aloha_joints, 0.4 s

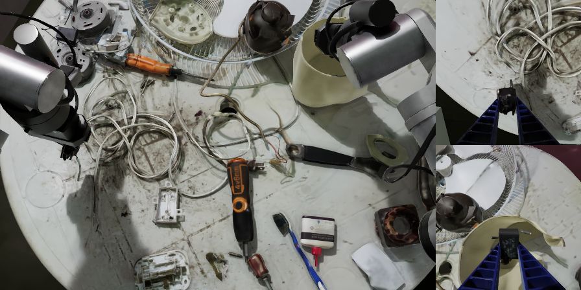R joints -82 -37 55 -48 -60 59 -61, 662 -184 178, 61 4 -79, 5 -100 -1, 26. L joints -55 54 -33 -71 66 97 80, 435 332 105, 0 0 -100, -18 -98 0, 26. Camera 174 23 979, 30 2 -95, 6 -100 0
[-0.965, 0.950, -0.569, -1.245, 1.149, 1.686, 1.402, 0.25, -1.431, -0.643, 0.962, -0.843, -1.039, 1.028, -1.056, 0.25]

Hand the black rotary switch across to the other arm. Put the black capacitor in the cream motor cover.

[-0.965, 0.950, -0.569, -1.245, 1.149, 1.686, 1.402, 0.00, -1.397, -0.546, 0.974, -0.671, -1.033, 0.915, -1.127, 0.00]
